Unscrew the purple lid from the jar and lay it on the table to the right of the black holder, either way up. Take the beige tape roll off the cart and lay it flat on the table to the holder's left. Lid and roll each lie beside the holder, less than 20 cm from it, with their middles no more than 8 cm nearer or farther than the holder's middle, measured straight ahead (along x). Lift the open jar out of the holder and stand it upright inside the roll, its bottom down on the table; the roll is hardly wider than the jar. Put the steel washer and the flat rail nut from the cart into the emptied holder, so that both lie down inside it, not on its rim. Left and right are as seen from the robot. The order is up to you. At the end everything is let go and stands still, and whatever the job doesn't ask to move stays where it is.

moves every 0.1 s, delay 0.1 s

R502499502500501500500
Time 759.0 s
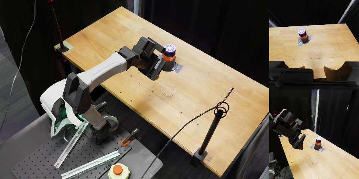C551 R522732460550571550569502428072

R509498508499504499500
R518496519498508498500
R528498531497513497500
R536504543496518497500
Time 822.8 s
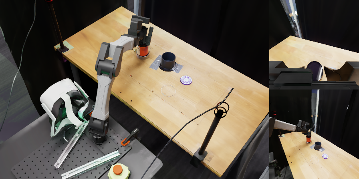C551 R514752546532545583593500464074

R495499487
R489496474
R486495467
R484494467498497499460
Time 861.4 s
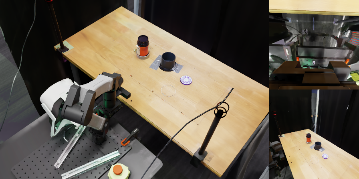C551 R464779423493599493576501435031

R496514496
R497513496
R497512496
R497513496
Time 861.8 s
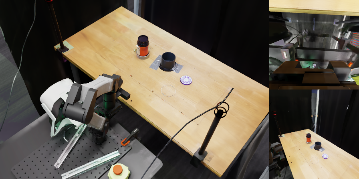C551 R464782424493600493576501435031

R497512496
R497510495
R497507495
R496505495
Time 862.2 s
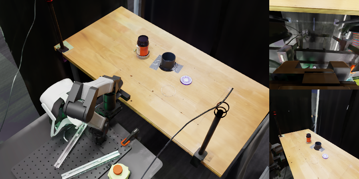C551 R464784424493600494576501435031

R496504494
R496504494
R496503493
R496503493
R497504493
R497503493
R497503494
R497503493
R497503493
R496503493
R497503493
R497503493
R496501493
R496499492
R496499492
R496499492
R497499492
R497499492
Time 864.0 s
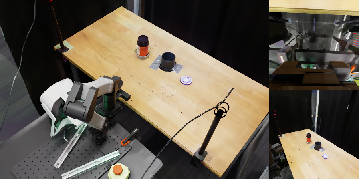C551 R464784424493600494575501434031

R497499492
R497499494
R497499494
R498499494
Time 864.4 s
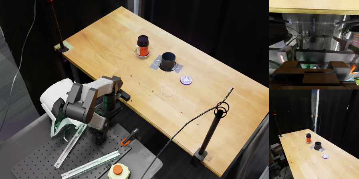C551 R464784424493600495575501433031

R498500494
R498500495
R499500496
R499500496
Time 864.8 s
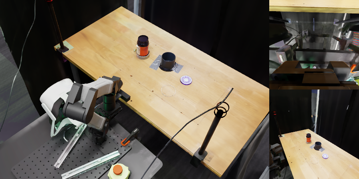C551 R463784423493600493574501433031

R499500496
R499500497
R499500497
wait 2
R501500503
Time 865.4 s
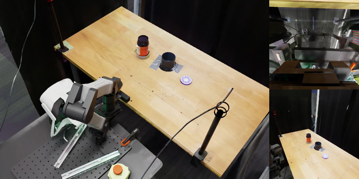C551 R463784422492599492574500433031

R501500503
R501500503
R502500505
R503500506503499499500
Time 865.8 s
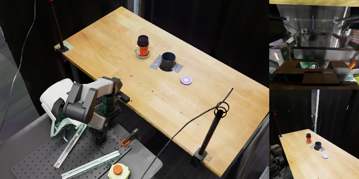C551 R462784421492599490574500433031

R503500506503499499500
R502502506503499499500
R502504506
R502504505
R502504505
R502503505502500499469
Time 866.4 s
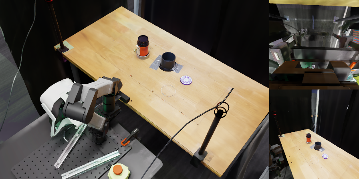C551 R462784421492599490575500434024

R502503505502500499469
R502503505502500499483
R502503505503500499491
R502503505503500499491
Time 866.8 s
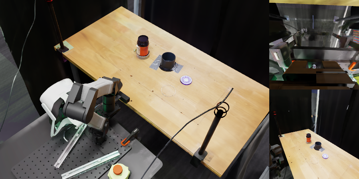C551 R462784421491599490575500434009

R502503505502500499491
R504492506
R506480508
R510468513
R514456516
R510464508
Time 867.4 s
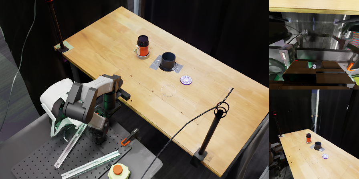C551 R466777428494600498575503434009

R503477495496500502491
R496488486493500503491
R495490486493500503491
R496490489494500502491
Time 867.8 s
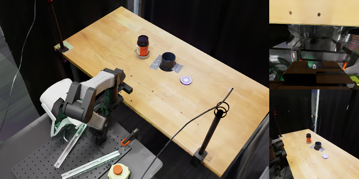C551 R467775428494600497575503434009

R497490490495501502491
R498491492496501502491
R499493495
R499495497
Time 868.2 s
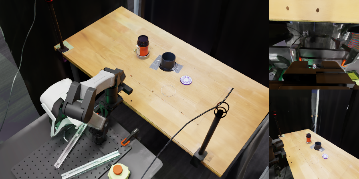C551 R466773426492599494575502434009

R499498498
hold
hold
hold
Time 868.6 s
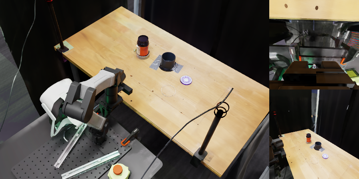C551 R466773425492599492575501434009

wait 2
R502499503
R505497509502500498491
R510493517503500497491
R516490527504500496491
R523487536505501495491
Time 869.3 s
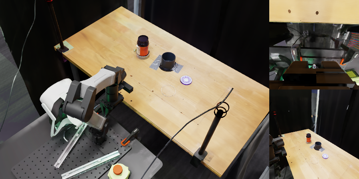C551 R468770431493600495575502434009

R530486544506501493491
R536484551508502491491
R542484558509502489491
R548484565511502488491
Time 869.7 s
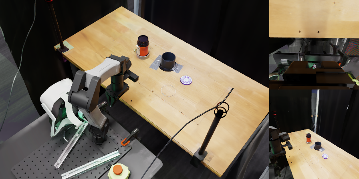C551 R476764443497600500574502432009

R553485572512502486491
R557486576513503485491
R560487578513503485491
R563489578513504485491
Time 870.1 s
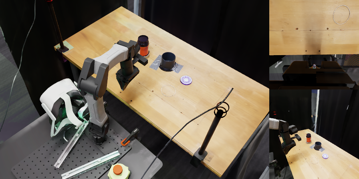C551 R492758466509599510572501431009

R566491577513505484491
R566494575513505484491
R566496572513505484491
R565498569513505484491
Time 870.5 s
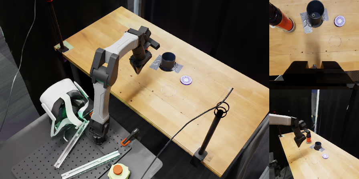C551 R511755489522595521569500427009

R563500565512505485491
R561503560511505485491
R558504554511505486491
R553506547510505487491
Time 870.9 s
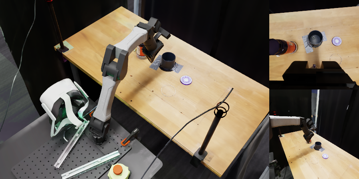C551 R530755509536588531565500424009

R549506541509505488491
R544507537509505488491
R538507531508504489491
R532507525506504491491
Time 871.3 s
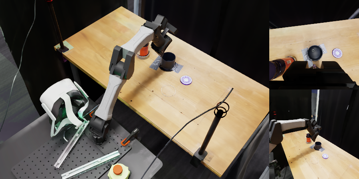C551 R541757518544583535562500422009

R527506521505503492491
R521505517505503494491
R513505510503502496491
R510505509502502497491
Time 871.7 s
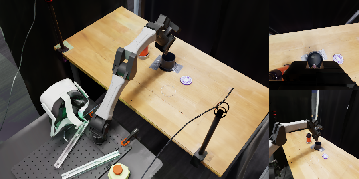C551 R545757521548580537561500420009

R509504508502501497491
R508505507502501497491
R506507505
R506508505
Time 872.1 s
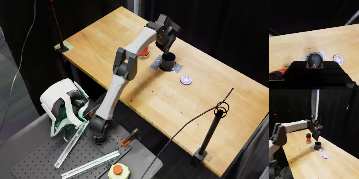C551 R546756522549578538560501420009

R505508504
R503510502
R501510501
R499509499
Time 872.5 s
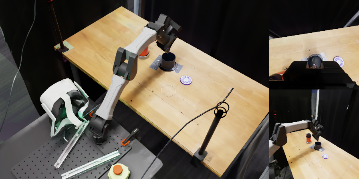C551 R548757523551577539560501420009

R499505499
hold
R499497500
R499497501
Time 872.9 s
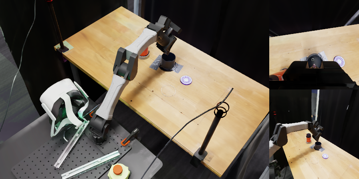C551 R548759523551578538560500420009

R499497500
R499497500
R499497500
R499498500
R500498500
R500498500
R500497500
R509504503
R518512505
R519519506
R515526502
R508527501
R504526505
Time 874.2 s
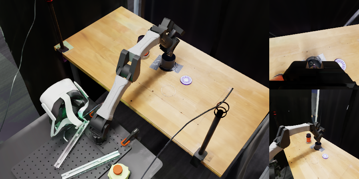C551 R553764524552577537559499419009

R503528506
R502530506
R502521506
R502514506
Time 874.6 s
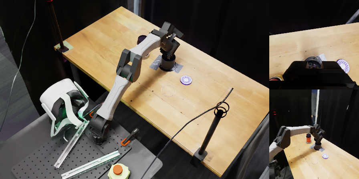C551 R554771524552577537559499419009

R502509505
R501509504
R500510503500499502514
R499509502500499502510
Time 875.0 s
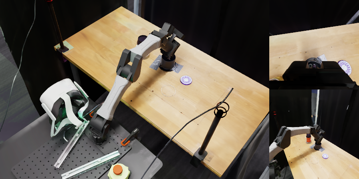C551 R554772525552577537559499419009

R500504501500499501510
R500499501
R500498501
R500498501
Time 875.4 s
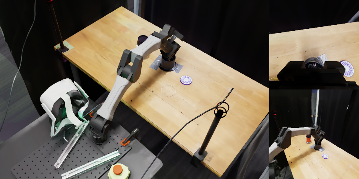C551 R554773525551578537559499419019

R500498501
R500497501
R500497501
R495482498
R490467494
R484454489
R479441485
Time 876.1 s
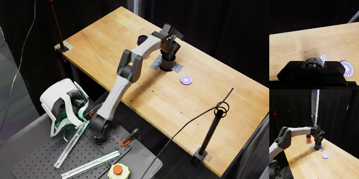C551 R553772524551579536559498420019

R470429480
R475434485
R470436481503501499500
R473459485501500501540
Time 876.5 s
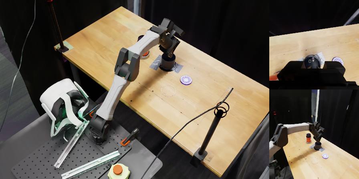C551 R551756521553576539559500420019

R474481486498500503540
R480493490497501503540
R482497490497501503521
R483494492498501503507
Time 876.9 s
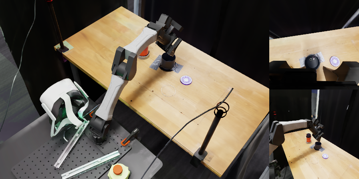C551 R548754519552576539560500420072

R484492493498501502500
R487488495
R492487496
R497489496
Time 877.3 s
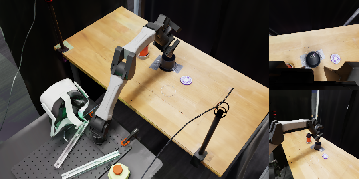C551 R544752518550578538560500420072

R502495497
R503502497
R503506498
R503506499
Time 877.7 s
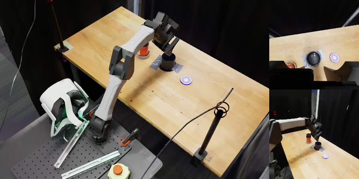C551 R544750518551577538560500420072

R503506499
R502506500
R501506501
R501506501
R501505501
R501505501
R500505501
R500505501
R501505501
R501505501
R500505501
R500504501
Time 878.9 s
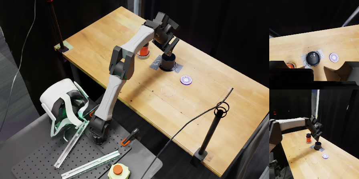C551 R544750518551577538559500420072

R500502501
hold
hold
hold
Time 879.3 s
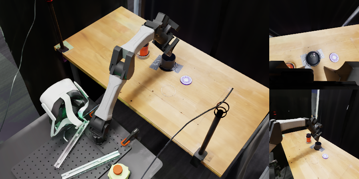C551 R544751518551577537559500420072

hold
hold
hold
hold
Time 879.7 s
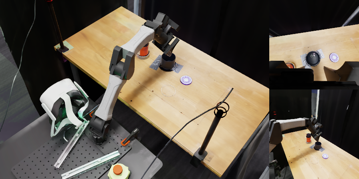C551 R544751518551577537559500420072

hold
hold
hold
hold
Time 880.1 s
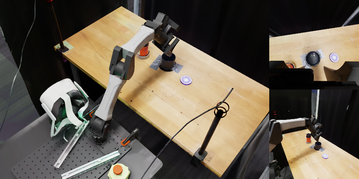C551 R544751518551577537559500420072

hold
hold
hold
hold
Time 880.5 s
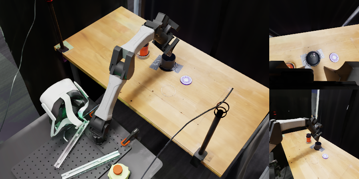C551 R544751518551577537559500420072

done
